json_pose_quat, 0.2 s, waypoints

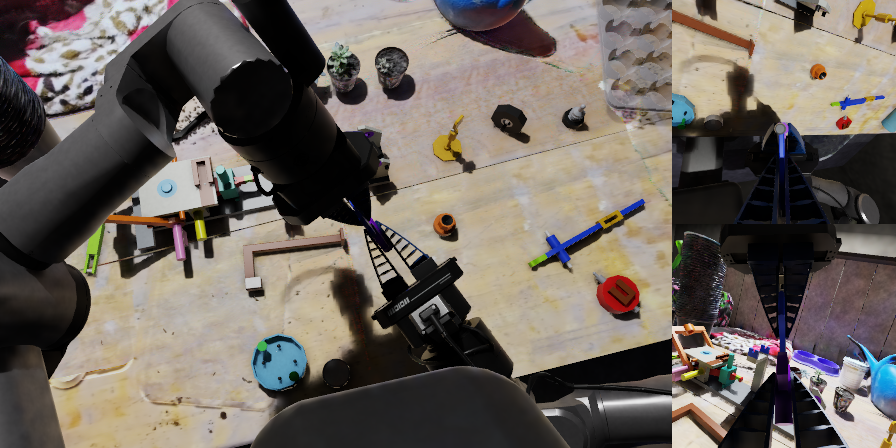R 336 -100 166, 90 41 15, 35 -89 28, 14. L 345 -80 219, -23 -37 -90, 36 -89 28, 5. Camera 144 -7 841, 30 -6 -95, -21 -98 0
{"right": {"position": [0.336, -0.100, 0.166], "rotation": [0.049, -0.610, -0.228, -0.757], "gripper": 0.014}, "left": {"position": [0.345, -0.080, 0.219], "rotation": [0.169, 0.961, 0.162, -0.147], "gripper": 0.005}}

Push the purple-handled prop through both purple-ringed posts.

{"right": {"rotation": [0.050, -0.610, -0.227, -0.758], "gripper": 0.000}, "left": {"position": [0.344, -0.080, 0.219], "rotation": [0.168, 0.961, 0.162, -0.146], "gripper": 0.017}}
